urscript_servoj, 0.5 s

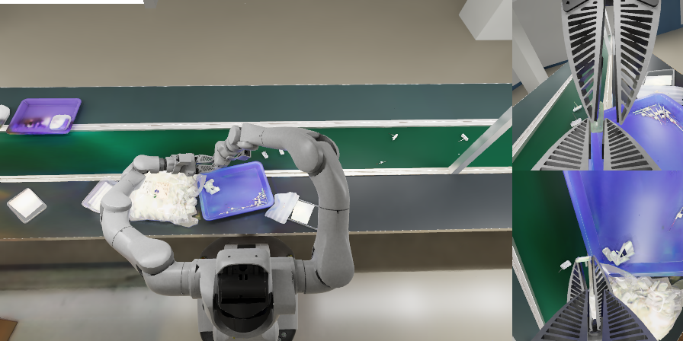R joints 60 -1 -140 -89 -80 18 -20, 559 143 206, 25 41 -88, -96 1 -27, 17. L joints -3 53 114 -55 -72 -47 -59, 587 123 160, 21 -92 -32, -95 -12 -30, 17. Camera -183 -16 1326, 53 -2 -85, -2 -100 1
servoj([1.0421, -0.0220, -2.4368, -1.5533, -1.4018, 0.3206, -0.3525]) # right
rq_move(219) # right
servoj([-0.0561, 0.9199, 1.9826, -0.9639, -1.2568, -0.8128, -1.0244]) # left
rq_move(219) # left

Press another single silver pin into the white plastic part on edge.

servoj([1.0405, 0.0770, -2.3528, -1.4220, -0.7821, 0.7179, -0.0422]) # right
rq_move(215) # right
rq_move(255) # left
